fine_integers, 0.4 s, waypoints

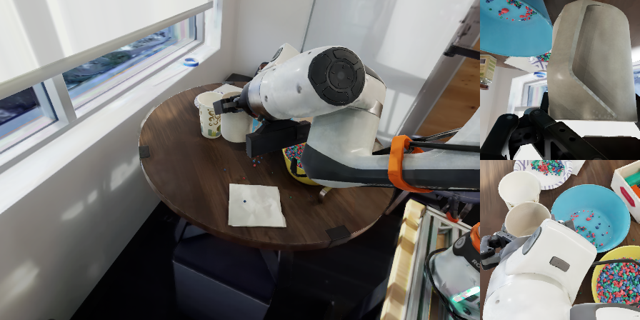R 616 111 162, 68 -44 -59, 50 86 -8, 79. Camera 317 584 471, 38 -66 -65, -81 -57 12
61608,11133,16173,5336,21586,-3773,7871

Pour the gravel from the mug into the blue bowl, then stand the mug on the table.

62833,12255,9542,6008,21041,-3149,3802
